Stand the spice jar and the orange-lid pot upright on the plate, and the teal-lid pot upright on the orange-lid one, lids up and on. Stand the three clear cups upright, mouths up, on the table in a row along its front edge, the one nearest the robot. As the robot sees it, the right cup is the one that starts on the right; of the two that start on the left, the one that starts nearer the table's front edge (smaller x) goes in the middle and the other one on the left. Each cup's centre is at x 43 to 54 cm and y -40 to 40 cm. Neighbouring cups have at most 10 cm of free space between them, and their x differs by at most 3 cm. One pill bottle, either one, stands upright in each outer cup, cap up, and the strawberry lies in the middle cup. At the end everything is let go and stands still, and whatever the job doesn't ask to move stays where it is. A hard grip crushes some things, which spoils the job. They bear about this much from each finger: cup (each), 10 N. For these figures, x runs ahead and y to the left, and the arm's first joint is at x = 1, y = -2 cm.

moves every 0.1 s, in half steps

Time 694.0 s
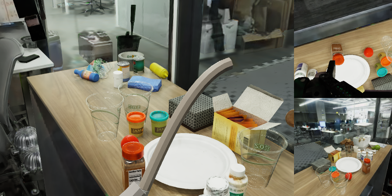C525 R459533386512598515476489596082e351470309

R515516502498496501478
R528532504497494503478
R544556505495490504480
R552572505491486505489
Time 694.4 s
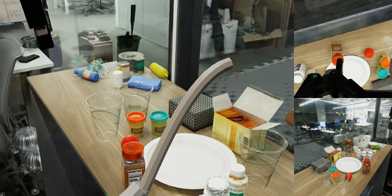C525 R461537387511598514474489596062e354467311

R558582503491486505500
R559584502489484506500
R561584502491484505500
R561584500491484505500
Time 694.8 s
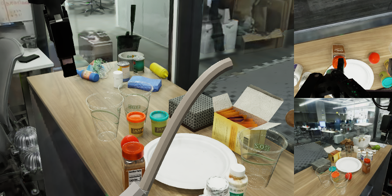C525 R468550389507599511467492594060e365460317

R561584500491484505500
R561582500489486506500
R563580501489486506500
R566578502491484505500
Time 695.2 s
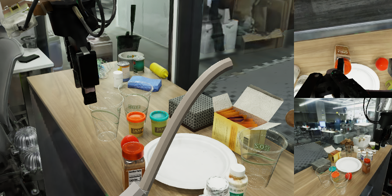C525 R475563389504600507462495592060e378455324

R568576504491484505500
R571576505491484505500
R556554503493488504500
R556548503493488504500
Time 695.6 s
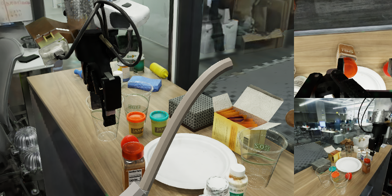C525 R481573390501600503456498590060e391452331

R554542504494488502500
R553538502494490502500
R542528501496492501500
R542524499496494501500
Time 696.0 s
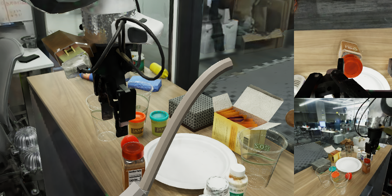C525 R486579391500600501453499588060e400452336

R540518500497494499500
R539514498
R535512499
R533512498
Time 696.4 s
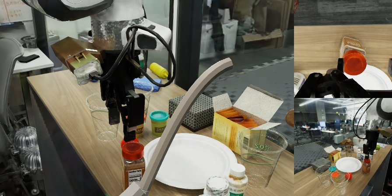C525 R489582391500600501453499588060e404453338

R532512496
R532510496
R532510496497496499500
R528506495
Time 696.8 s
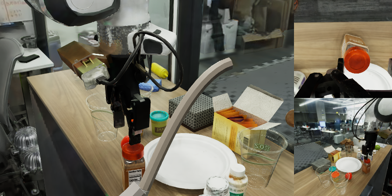C525 R492584392500600501452499588060e407453339

R522502495
R520500496
R517498495
R515496495
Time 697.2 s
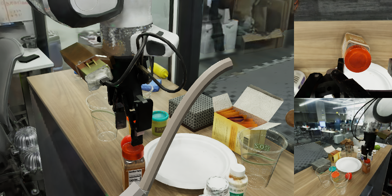C525 R492584392499600500452499588060e409453340

R515496493
R513498494
R509498495
R504500499
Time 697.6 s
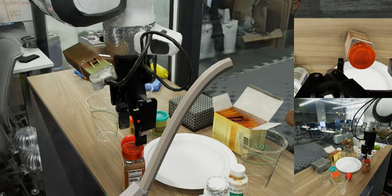C525 R494584391500600500451500587060e409453340

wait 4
R498514501
R498528501
R496532501
R496534499
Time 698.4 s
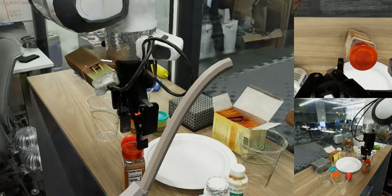C525 R495587391500600500451500587060e411454341

R496532499
R495528497
R493524498
R492522496
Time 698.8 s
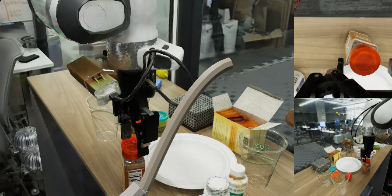C525 R495591391500600500450500587060e414455342

R492522496
R492520496
R492514496
R494508495
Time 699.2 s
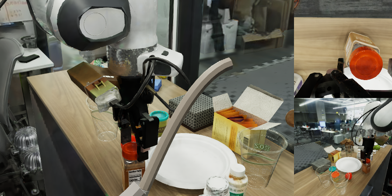C525 R495593392500600500450500587060e416455343

R494504495
R494502495
R494502495
R494502495
R494502495
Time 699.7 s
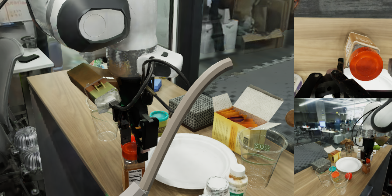C525 R495594392500600500450500587060e416455343

R494500495
R497498497
R497496497
R497496499
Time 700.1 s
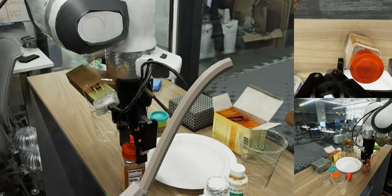C525 R494594391500600500450500587060e416455343

R497496499
R497496499
R497496499
hold
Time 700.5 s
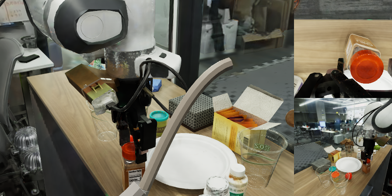C525 R494594391500600500451500587060e416455343

hold
hold
hold
hold
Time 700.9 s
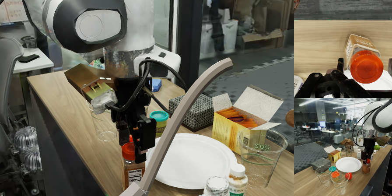C525 R494594391500600500451500587060e415455343

R501500502500500500460
R501500502500500500460
R501500502500500500460
R501500502500500500460
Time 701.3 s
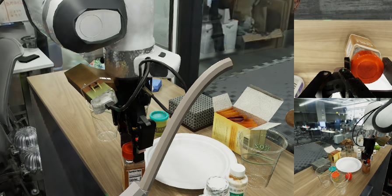C525 R494594391500600500451500587044e415455343

R501502502501500502460
R501502502501500502460
R501502502501500502460
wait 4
R501480502
R501460502
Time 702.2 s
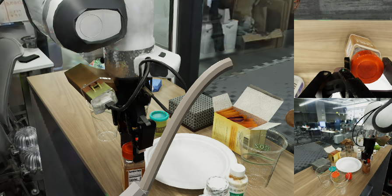C525 R494593391500600500451500587044e415455343

R506436505
R511414507
R530420522
R547434536
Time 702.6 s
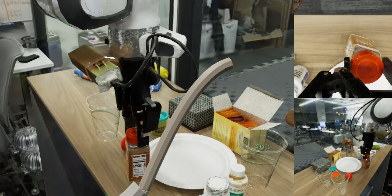C525 R497584392501600499451501587044e412454341

R563464547
R572492555
R578520561
R576534560
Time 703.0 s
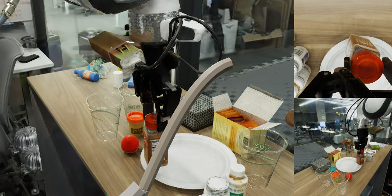C525 R506581398501600500451500587044e417456344

R560534550
R552534544
R544530539
R538524534
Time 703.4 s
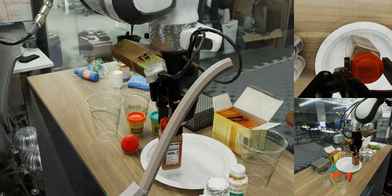C525 R514586403500600501451499587044e426460349

R530520530
R522520522
R514520519
R509520514
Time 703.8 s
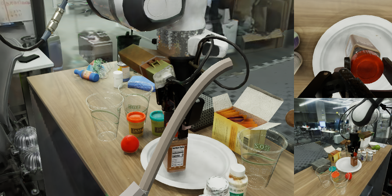C525 R516589404499600500451499587044e430462351

R506520513
R506520513
R508520512
R508516512
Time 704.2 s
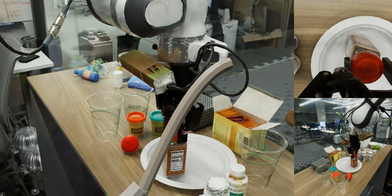C525 R516592404498600500451499587044e432463351

R508510512
R508504512
R508502512
R508500512
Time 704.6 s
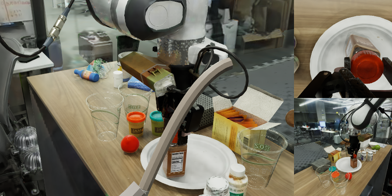C525 R516593405498600500451499587044e433463352

R507500508
R506502505
R503502501
hold
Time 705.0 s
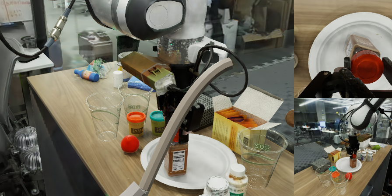C525 R517593406499600500451500587044e433463352

hold
hold
hold
R499500498500500500514
R499500498500500500513
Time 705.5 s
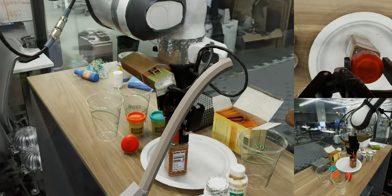C525 R517593406500600500451500587047e433463352

R500500500500500500513
R499500498500500500507
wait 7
R499480498
R497460499
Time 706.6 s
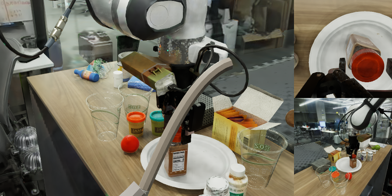C525 R517593406500600500451500587056e433463352

R502448480
R502440460
R504450432
R504462413
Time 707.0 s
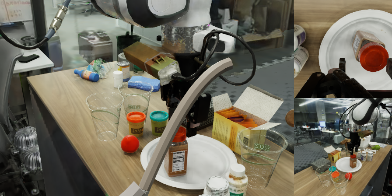C525 R520586401501600500453501588056e430461350

R502478401
R497488398499496504500
R496492401499494504500
R495494403501494504500
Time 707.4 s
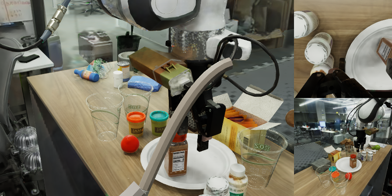C525 R523586386501600499453502588056e428460345

R495498405501494504500
R496500407
R493498437
R495500445504496501500
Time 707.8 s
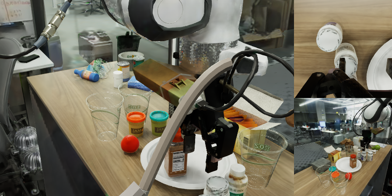C525 R524587373500600498453502588056e428459342

R495500451504496501500
R498500453506496498500
R495498464506496498500
R495498470506496498500
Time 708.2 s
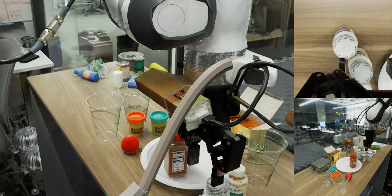C525 R525588366500600498453502588056e428459341

R492498475504496501500
R493498477504496501500
R495498478506496500500
R496500480506496500500
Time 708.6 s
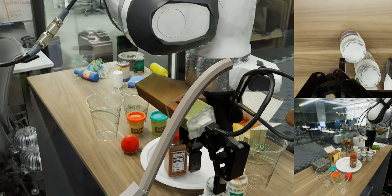C525 R525588362500600497452502588056e428459340

R496500482506496500500
R495500485506496500500
R496500487506496500500
R495500491506496500500
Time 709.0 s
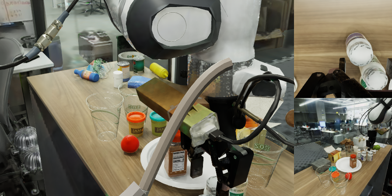C525 R526589359500600497452502588056e428459339

R495500497506498500500
R494498502506498500500
R495498504506498500500
R495498504506498500500
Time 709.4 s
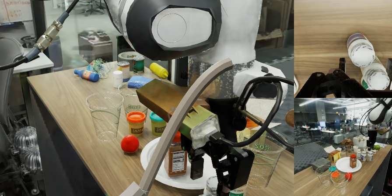C525 R525589359500600497452502588056e428459339

R495498504506498500500
R494498502
R494496502
R496496501
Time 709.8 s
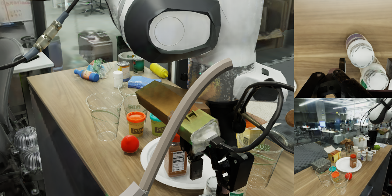C525 R525589359499600500451500587056e428459339

R497494503
R497496503
R499498503
hold
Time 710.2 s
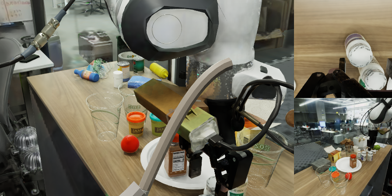C525 R525588359500600500451500587056e427459339

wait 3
R502518499
R502530499
R504536501
R506540500
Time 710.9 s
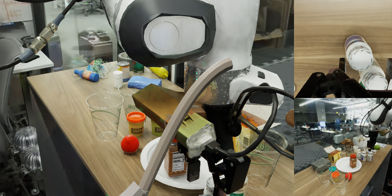C525 R524591359500600500451500587056e428459339

R507538502
R509534501
R509532501
R509530501
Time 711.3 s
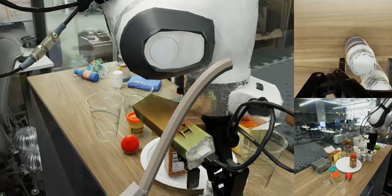C525 R524595359500600500451500587056e431460339

R507530502
R507528502
R507522502
R507516502
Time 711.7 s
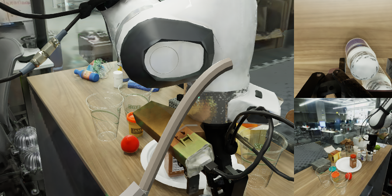C525 R524597359500600500451500587056e432461340

R507512502
R507510502
R507508502
R506506500
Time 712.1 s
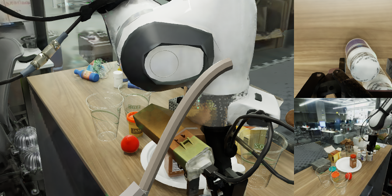C525 R524598359500600500451500587056e433461340

R506504500
R506500500
R506498500
hold
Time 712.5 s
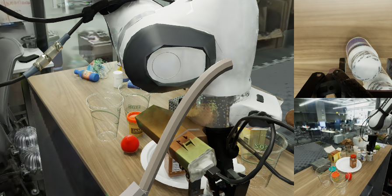C525 R525599359500600500451500587056e434462340

hold
hold
hold
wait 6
R496500499500500500460
